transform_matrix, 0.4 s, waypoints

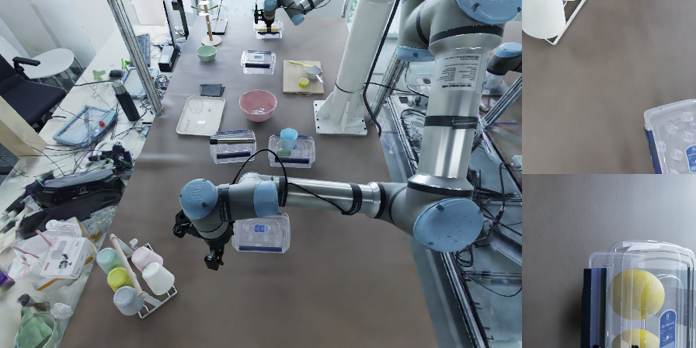R 400 -816 87, 3 -61 -79, 4 -79 61, 29. L 486 843 251, -6 -3 -100, -23 -97 5, 88. Camera 368 1123 1015, 3 -59 -81, -100 -4 0
right matrix: 0.999 0.041 0.029 0.400 0.050 -0.788 -0.613 -0.816 -0.003 0.614 -0.789 0.087; gripper: 0.029
left matrix: 0.970 -0.235 -0.061 0.486 -0.237 -0.971 -0.034 0.843 -0.051 0.047 -0.998 0.251; gripper: 0.088

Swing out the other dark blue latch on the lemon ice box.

right matrix: 0.999 0.040 0.029 0.400 0.049 -0.788 -0.613 -0.815 -0.002 0.614 -0.789 0.084; gripper: 0.028
